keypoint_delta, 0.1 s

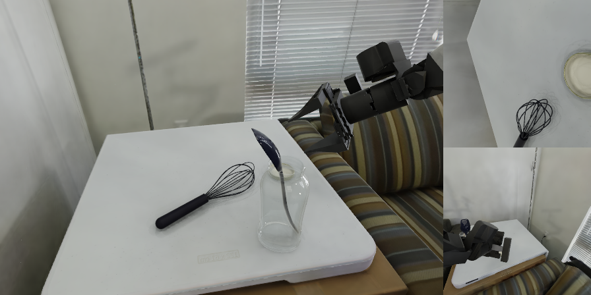R 162 282 523, -76 54 36, 48 84 -24, 74. Camera 431, -1 51 86, 100 3 0

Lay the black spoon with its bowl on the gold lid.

R510488477487476480489482528
